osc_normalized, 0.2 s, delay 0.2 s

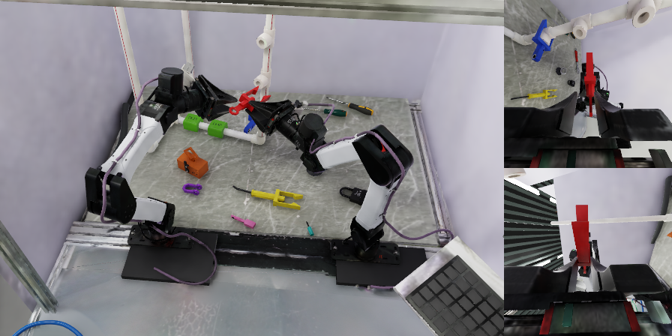R 261 49 330, 54 78 31, 1 36 -93, 26. L 251 115 345, 67 -69 -27, -3 -39 92, 36. Camera -740 -45 1165, 67 7 -74, 9 -100 -1

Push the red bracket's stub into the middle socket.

[0.000, 0.000, 0.000, 0.000, 0.000, 0.000, 1.00, -0.029, -0.019, 0.008, -0.007, 0.016, -0.020, 0.17]
